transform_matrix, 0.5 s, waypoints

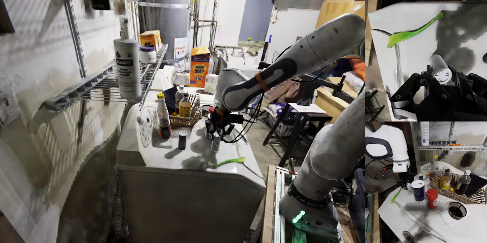R 402 -101 70, -1 3 -100, 93 36 0, 42. Camera 267 662 621, 33 -78 -53, -90 -42 6
matrix: -0.361 0.932 -0.014 0.402 0.932 0.362 0.031 -0.101 0.034 -0.002 -0.999 0.070; gripper: 0.042

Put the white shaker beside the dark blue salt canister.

matrix: -0.372 0.928 -0.002 0.408 0.928 0.372 -0.002 -0.108 -0.001 -0.003 -1.000 0.069; gripper: 0.068
